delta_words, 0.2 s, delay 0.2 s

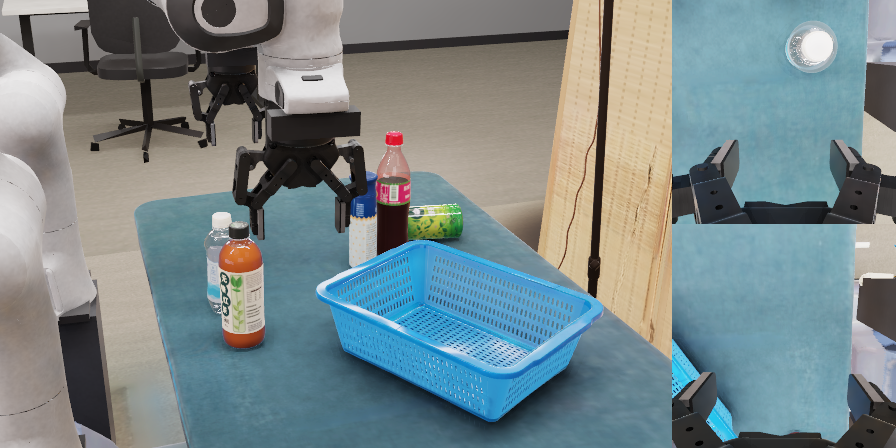R -41 382 902, -2 100 1, -97 -1 -24, 85. L -166 409 1357, -1 100 1, -97 -1 -25, 60. Camera 684, 0 38 92, 100 0 0

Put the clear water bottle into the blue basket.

L left 8 down 43 near 41 ccw 2 open 1
